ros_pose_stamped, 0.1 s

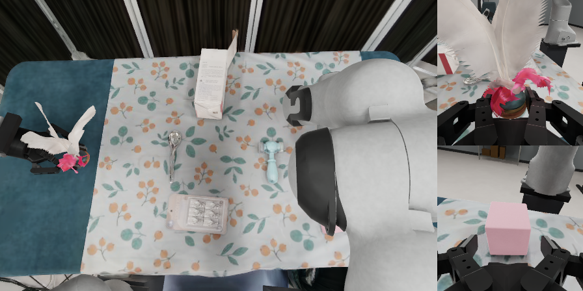R 334 -315 58, -88 -14 -45, -21 97 11, 85. L 361 381 136, -7 -94 -32, -100 8 0, 40. Camera 152 -10 844, 36 3 -93, 9 -100 0
right_pose: {position: {x: 0.3335, y: -0.3151, z: 0.0582}, orientation: {x: 0.119, y: -0.844, z: 0.010, w: 0.522}}
right_gripper: {position: 0.0848}
left_pose: {position: {x: 0.3612, y: 0.3814, z: 0.1361}, orientation: {x: 0.552, y: -0.596, z: 0.396, w: 0.427}}
left_gripper: {position: 0.0401}

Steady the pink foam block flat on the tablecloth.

right_pose: {position: {x: 0.3330, y: -0.3173, z: 0.0635}, orientation: {x: 0.128, y: -0.840, z: 0.000, w: 0.527}}
right_gripper: {position: 0.0849}
left_pose: {position: {x: 0.3613, y: 0.3815, z: 0.1361}, orientation: {x: 0.552, y: -0.596, z: 0.397, w: 0.427}}
left_gripper: {position: 0.0001}
